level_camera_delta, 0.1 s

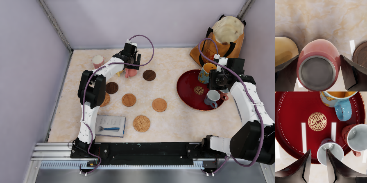R 374 706 423, -1 80 59, 100 2 0, 30. L -73 788 641, 11 73 67, 98 3 -19, 78. Camera 855, -3 87 49, 100 4 0

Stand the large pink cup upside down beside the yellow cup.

R498521477487500499501 L506502515507495493459
